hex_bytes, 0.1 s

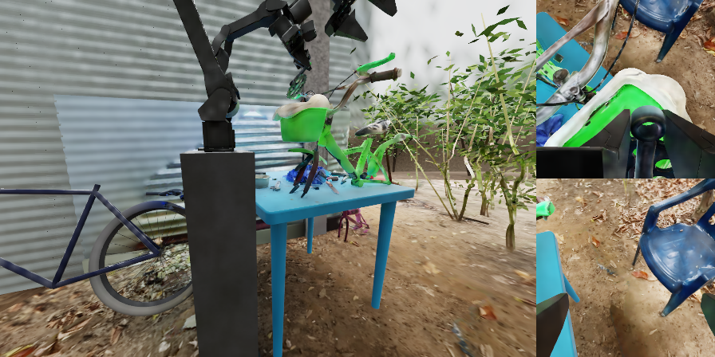R 233 -253 444, 75 65 6, 8 1 -100, 86. L 141 -268 692, 50 82 -27, -39 -6 -92, 17. Camera 205, 0 19 98, 100 0 0

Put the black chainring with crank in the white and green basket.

8008008008008008000097FD8198328007DB889FFF
